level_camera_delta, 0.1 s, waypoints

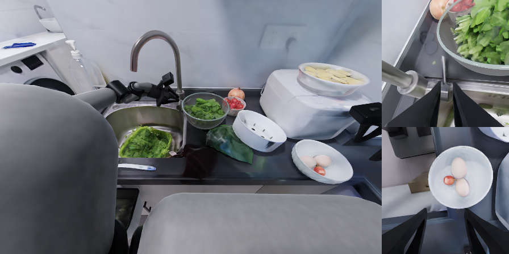R 439 262 183, -9 100 0, 18 1 98, 52. L -66 342 522, 81 51 30, 15 32 -94, 16. Base. Camera 432, 0 72 70, 100 0 0

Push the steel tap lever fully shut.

done
